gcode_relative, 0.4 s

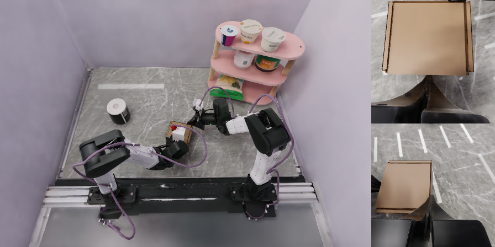R 332 -31 78, 23 92 -32, 97 -24 0, 0. L 231 29 31, 81 -21 -55, -25 -97 -1, 0. Camera -187 17 949, 51 -3 -86, -2 -100 3

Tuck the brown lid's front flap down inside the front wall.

T2 G91 G1 X-4.6 Y0.5 Z1.0 A-0.1 B-0.6 C0.1 S0.0
